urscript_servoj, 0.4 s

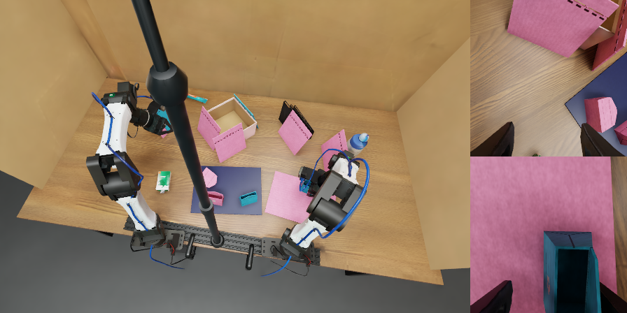R joints -30 98 58 -56 -12 -100, 245 -353 49, 3 22 -97, 93 -36 -5, 59. L joints 14 105 100 -75 34 40, 389 251 219, 27 -50 -82, -52 -79 31, 47. Camera -126 -47 1003, 46 2 -89, 8 -100 1
servoj([-0.5216, 1.7085, 1.0087, -0.9696, -0.2138, -1.7432]) # right
rq_move(98) # right
servoj([0.2527, 1.8342, 1.7483, -1.3090, 0.5898, 0.6949]) # left
rq_move(130) # left

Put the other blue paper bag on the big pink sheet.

servoj([-0.4681, 1.5613, 1.1523, -1.1965, -0.2050, -1.7508]) # right
rq_move(96) # right
rq_move(132) # left
